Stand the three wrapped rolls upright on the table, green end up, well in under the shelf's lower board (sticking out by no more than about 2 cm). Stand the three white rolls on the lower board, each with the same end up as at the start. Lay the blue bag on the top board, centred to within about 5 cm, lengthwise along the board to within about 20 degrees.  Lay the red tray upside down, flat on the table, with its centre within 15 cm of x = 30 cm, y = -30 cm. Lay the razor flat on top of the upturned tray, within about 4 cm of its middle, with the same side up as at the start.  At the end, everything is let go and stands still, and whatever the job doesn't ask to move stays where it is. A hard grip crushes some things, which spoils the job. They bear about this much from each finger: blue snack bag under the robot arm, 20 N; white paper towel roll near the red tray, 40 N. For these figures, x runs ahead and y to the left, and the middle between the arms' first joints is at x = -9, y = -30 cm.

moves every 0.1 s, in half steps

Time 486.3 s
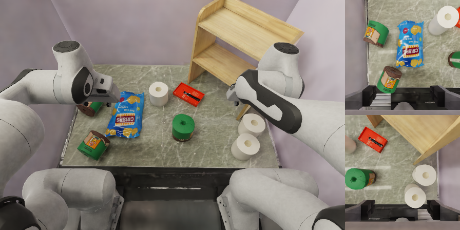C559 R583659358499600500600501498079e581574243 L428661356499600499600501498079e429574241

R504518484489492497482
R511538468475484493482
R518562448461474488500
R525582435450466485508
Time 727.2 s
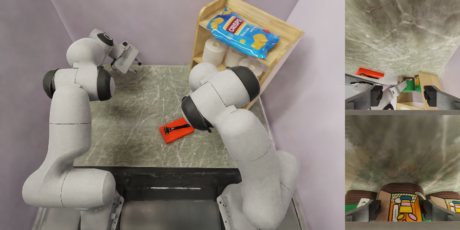C559 R567727416559560554432501574060e536603326 L456701448577558474532500595061e426624352

R527508535505494497500
R516506523505496497500
R509506516505496497500
R508504514505496497500
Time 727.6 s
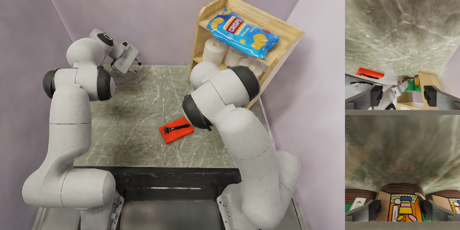C559 R569728418559560554432501573060e536605327 L456701448577558474532500595061e426624352

R508504514505496497500
R508504514505496497500
R506504510505498497500
R504504507
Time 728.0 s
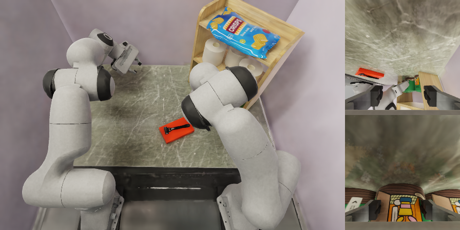C559 R570728420559558556431500572060e535606328 L456701448577558474532500595061e426624352

hold
hold
R496498498
R498496497
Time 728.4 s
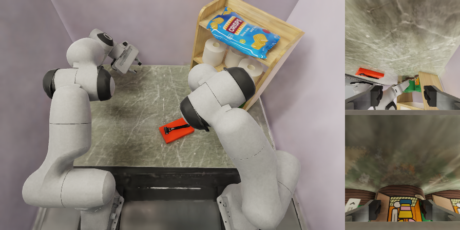C559 R570729420559557557431500572060e535607328 L456701448577558474532500595061e426624352

R498496497
R498496497
R498496497
R498496497
R500496496
R501496497
R501496497
R478488474
R453478451
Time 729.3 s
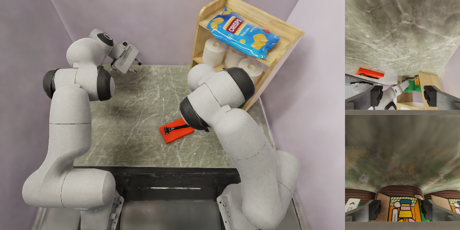C559 R570729420559557557431500572060e534607328 L456701448577558474532500595061e426624352

R430456427
R420434410
R421410403
R428396399497506502500
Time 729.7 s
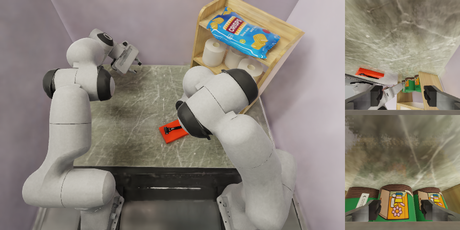C559 R556721412558555561429498570060e533599318 L456701448577558474532500595061e426624352

R440396405494506501500
R451402411491506501500
R474432432489508502500
R490460450488508500500
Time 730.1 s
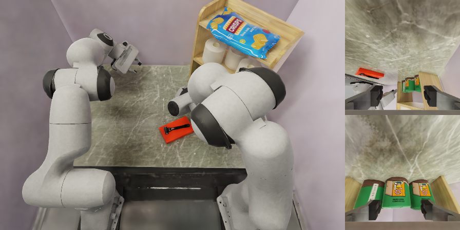C559 R547708403557556561429496570060e539587308 L456701448577558474532500595061e426624352

R504484467490508499500
R510496478492506498500
R509502483494506497500
R507500484494506497500
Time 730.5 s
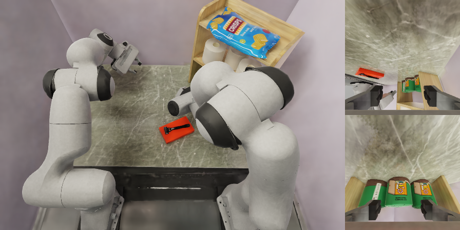C559 R548707401557556559429497571060e542584307 L456701448577558474532500595060e426624352

R505498488494504497500
R502498492495502499500
R502496496
R503494498
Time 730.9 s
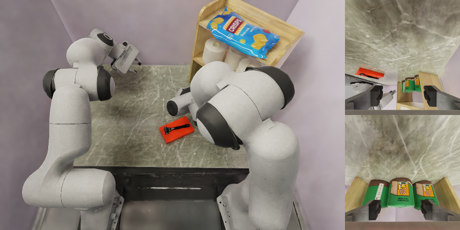C559 R548708399559557557430500572060e542584307 L456701448577558474532500595060e426624352

R502496499
hold
hold
hold
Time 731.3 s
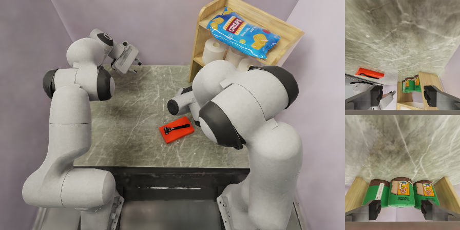C559 R548707399559558557430500572060e543583306 L456701448577558474532500595060e426624352

hold
hold
hold
hold
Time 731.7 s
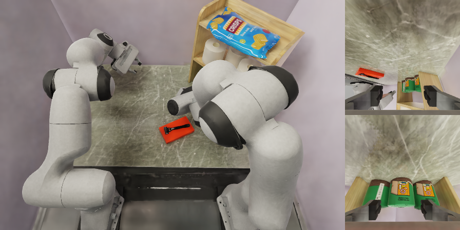C559 R548707399559558557430500572060e543583306 L456701448577558474532500595060e426624352

hold
hold
hold
hold
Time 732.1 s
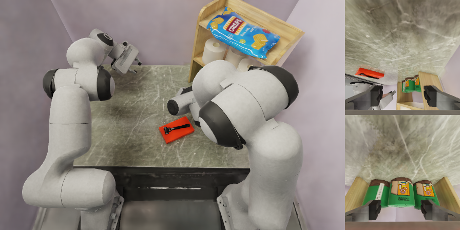C559 R548707399559558557430500572060e543583306 L456701448577558474532500595060e426624352

hold
hold
hold
hold
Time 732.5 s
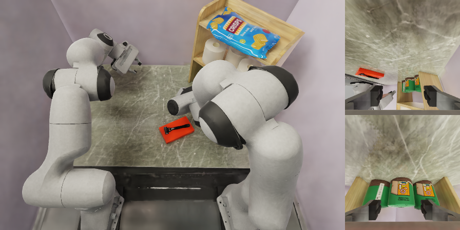C559 R548707399559558557430500572060e543583306 L456701448577558474532500595060e426624352

done
